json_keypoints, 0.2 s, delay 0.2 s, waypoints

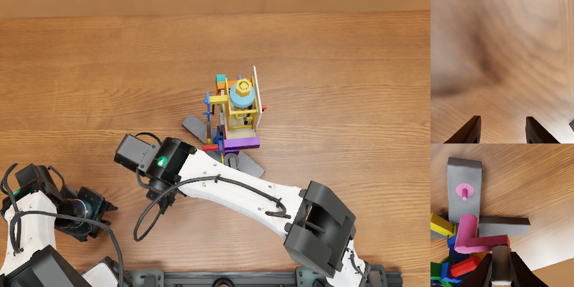R 267 99 131, 44 -7 -90, 46 88 15, 14. L 159 278 51, 11 -40 -91, 87 -41 28, 36. Camera 21 36 913, 34 -1 -94, -2 -100 0
{"right": {"points": [214.9, 107.8, 238.2, 259.5, 84.4, 127.9, 275.2, 114.4, 133.2]}, "left": {"points": [146.1, 326.2, 160.5, 183.1, 266.9, 59.0, 134.4, 289.9, 43.3]}}

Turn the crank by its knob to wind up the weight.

{"right": {"points": [206.1, 107.6, 217.2, 254.8, 84.7, 109.5, 263.7, 102.5, 111.6]}, "left": {"points": [147.3, 324.7, 161.2, 183.5, 266.3, 58.8, 134.4, 289.3, 43.8]}}
